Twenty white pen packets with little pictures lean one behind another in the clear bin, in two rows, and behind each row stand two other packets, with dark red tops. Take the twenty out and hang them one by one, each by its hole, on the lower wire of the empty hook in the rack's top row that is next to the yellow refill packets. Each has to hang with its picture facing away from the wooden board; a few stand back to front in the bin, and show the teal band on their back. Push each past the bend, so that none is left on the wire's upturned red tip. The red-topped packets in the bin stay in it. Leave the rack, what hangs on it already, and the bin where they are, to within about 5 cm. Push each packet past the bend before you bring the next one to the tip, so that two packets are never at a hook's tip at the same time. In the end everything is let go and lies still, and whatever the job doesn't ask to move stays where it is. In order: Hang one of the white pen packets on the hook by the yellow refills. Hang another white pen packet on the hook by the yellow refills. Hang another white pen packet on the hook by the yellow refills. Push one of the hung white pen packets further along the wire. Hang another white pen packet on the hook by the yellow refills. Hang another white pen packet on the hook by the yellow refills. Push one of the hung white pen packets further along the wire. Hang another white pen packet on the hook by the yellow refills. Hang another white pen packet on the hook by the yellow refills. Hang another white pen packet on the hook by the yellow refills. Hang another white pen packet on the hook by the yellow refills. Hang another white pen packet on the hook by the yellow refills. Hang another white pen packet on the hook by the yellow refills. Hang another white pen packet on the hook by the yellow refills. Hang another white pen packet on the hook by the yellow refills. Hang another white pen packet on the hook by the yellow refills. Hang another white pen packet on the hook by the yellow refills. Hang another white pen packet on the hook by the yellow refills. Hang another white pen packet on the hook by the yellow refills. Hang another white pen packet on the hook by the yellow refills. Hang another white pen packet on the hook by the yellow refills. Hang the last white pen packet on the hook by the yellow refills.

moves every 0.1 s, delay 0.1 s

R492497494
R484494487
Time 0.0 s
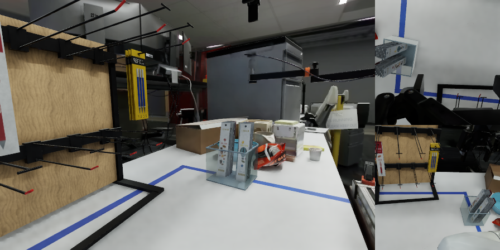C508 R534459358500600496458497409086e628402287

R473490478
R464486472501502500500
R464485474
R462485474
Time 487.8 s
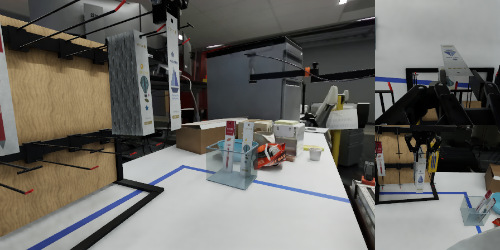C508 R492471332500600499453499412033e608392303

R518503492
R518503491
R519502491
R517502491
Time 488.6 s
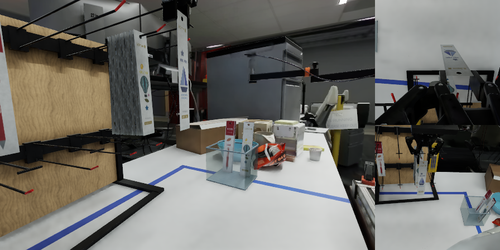C508 R496471331500600500453499412033e613394302

R509502494
R507501496
R504500498
hold
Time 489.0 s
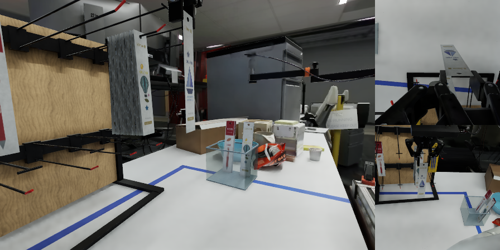C508 R498472329500600500454500411033e615394301

hold
hold
hold
hold
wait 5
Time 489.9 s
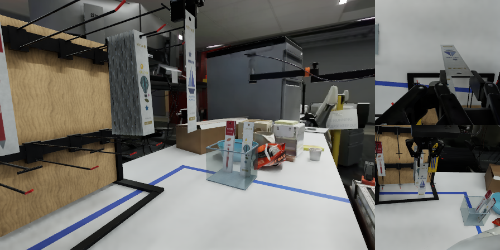C508 R499472329500600500453500412033e616394301

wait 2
R498499500
R498498500
R498498500
R499498500
hold
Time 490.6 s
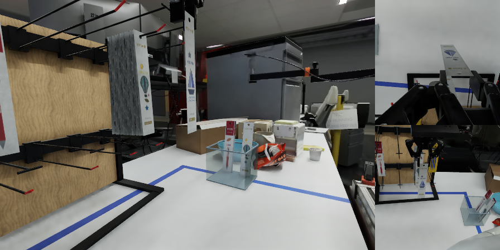C508 R498472329500600500453500412033e615394301

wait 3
R498500501
R495500502
R492500504
R490500505
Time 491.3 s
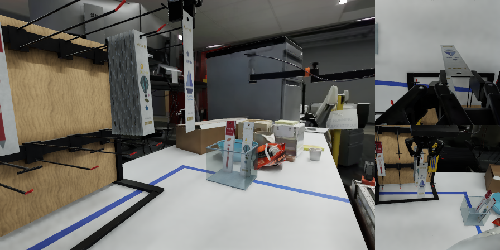C508 R497472330500600500453500412033e614394301

R489500506
R488500507
R488500508
R488501509
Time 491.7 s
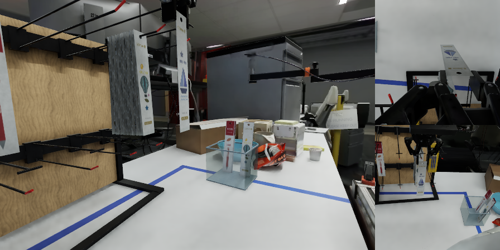C508 R495472331500600499453500412033e611393302

R488501509
R488501509
R490500508
R490500508
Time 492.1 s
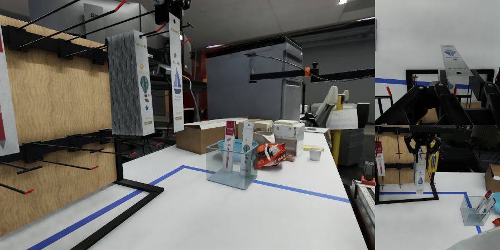C508 R492472332501600499453499412033e608392303

R490500509
R491500508
R491501509
R490501509
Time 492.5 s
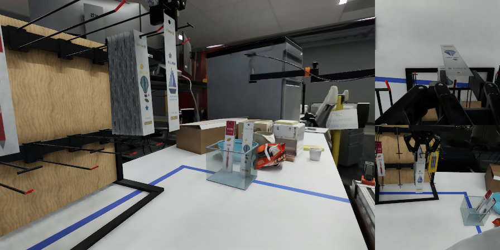C508 R490472332501600499452499412033e606392304

R492501509
R493501508
R495501507
R496500507
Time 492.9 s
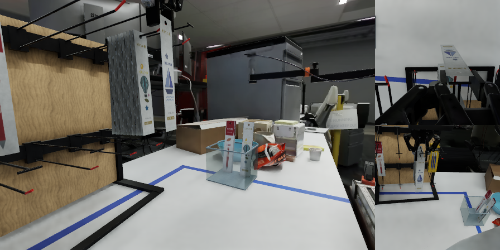C508 R489472333501600498452499412033e604392304

R496500506
R497500506
R497500506
R497500506
R497500506
R497500506
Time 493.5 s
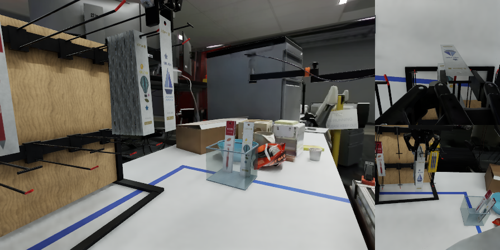C508 R489472333501600498453499412033e604392304

R504501503
R511501499
R516501496
R521502494
R523503491
R520503492
